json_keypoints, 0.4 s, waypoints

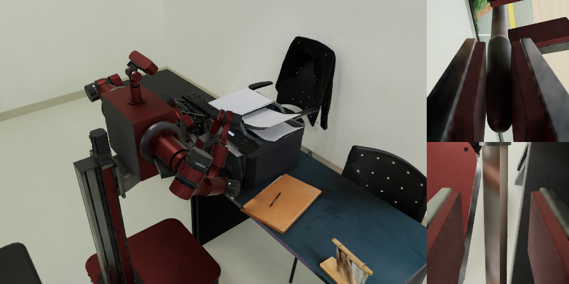R 353 49 188, -6 40 -91, 99 16 0, 23. L 347 111 201, -4 -92 -38, -15 -37 91, 8. Camera -544 -1269 1334, 48 67 -56, 81 -59 0
{"right": {"points": [360.3, 0.5, 297.2, 331.7, 45.7, 187.7, 374.1, 52.4, 187.8]}, "left": {"points": [351.6, 221.5, 247.3, 344.6, 105.6, 214.0, 348.9, 116.1, 188.2]}}

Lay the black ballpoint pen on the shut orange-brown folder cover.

{"right": {"points": [360.4, 1.8, 293.2, 342.5, 48.7, 183.7, 362.2, 51.9, 183.7]}, "left": {"points": [351.7, 222.0, 246.5, 343.4, 103.1, 220.4, 350.0, 119.4, 180.6]}}
